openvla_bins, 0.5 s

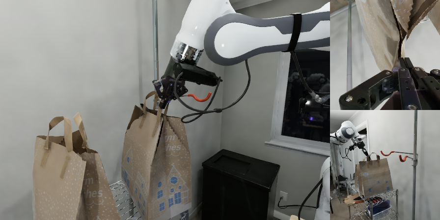R -7 -19 578, -36 78 51, -87 -8 -49, 4. Camera 594, -1 -99 -16

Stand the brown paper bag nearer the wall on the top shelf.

98 148 140 125 94 123 0
